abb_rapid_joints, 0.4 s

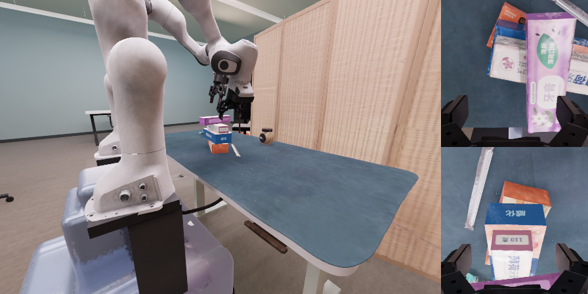R joints 1 -6 19 -147 53 144 30, 432 -34 197, 7 50 -87, -99 13 0, 78. L joints -8 3 1 -118 -3 106 -53, 485 185 266, -27 -2 -96, 5 -100 0, 80. Camera -71 -750 291, 52 81 -27, 84 -54 0
T_ROB_R: MoveAbsJ [0.7,-6.3,18.9,-147.0,52.8,143.6,29.7], vmax, fine, tool0;
T_ROB_R: g_MoveTo 78.1;
T_ROB_L: MoveAbsJ [-7.6,3.3,1.3,-118.0,-2.8,106.0,-53.4], vmax, fine, tool0;
T_ROB_L: g_MoveTo 80.2;

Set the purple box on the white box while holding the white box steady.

T_ROB_R: MoveAbsJ [1.0,-7.7,18.9,-147.9,52.9,143.1,30.3], vmax, fine, tool0;
T_ROB_R: g_MoveTo 78.5;
T_ROB_L: g_MoveTo 79.8;
